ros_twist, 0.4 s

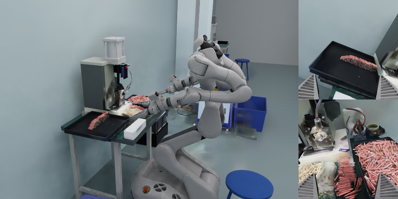R 381 -223 132, 88 3 -48, -7 -98 -17, 119. L 352 256 180, 93 0 -38, 13 -93 33, 119. Camera -316 1663 825, 35 -87 -34, -93 -38 0

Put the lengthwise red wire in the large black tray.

right_twist: {linear: {x: 0.014, y: 0.086, z: -0.105}, angular: {x: -0.17, y: 0.41, z: 0.21}}
right_gripper: {position: 0.119}
left_twist: {linear: {x: 0.000, y: 0.000, z: 0.000}, angular: {x: 0.00, y: 0.00, z: 0.00}}
left_gripper: {position: 0.119}
